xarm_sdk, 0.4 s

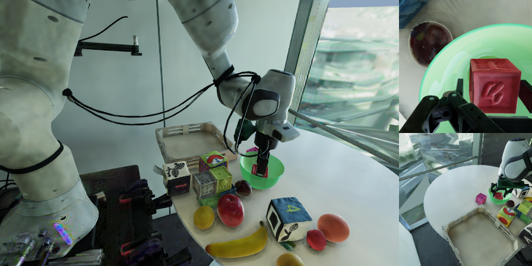R 600 -20 49, -1 0 -100, 63 78 0, 69. Camera 189 -449 493, 33 82 -47, 93 -36 4
arm.set_servo_cartesian([599.9, -19.8, 49.2, -179.8, -0.2, 141.0])
arm.set_gripper_position(669)

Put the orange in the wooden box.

arm.set_servo_cartesian([604.0, -44.3, 112.8, -180.0, -0.1, 140.9])
